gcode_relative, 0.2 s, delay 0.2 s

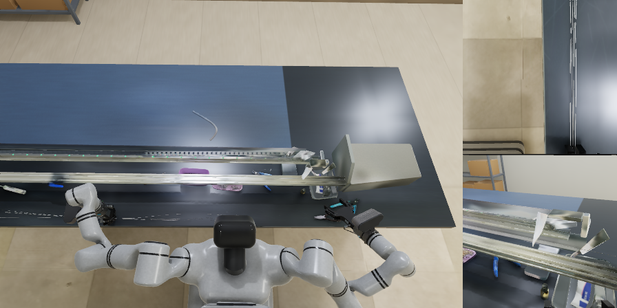R 240 -413 148, 76 33 -56, 38 -92 -2, 66. L 220 527 8, 1 0 -100, 100 -2 1, 6. Camera -95 26 1254, 45 -2 -89, 0 -100 2

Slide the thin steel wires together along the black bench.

T1 G91 G1 X3.0 Y24.1 Z2.5 A-6.4 B7.1 C3.9 S65.6
T2 G91 G1 X2.3 Y-17.1 Z4.6 A0.0 B0.0 C0.0 S3.4
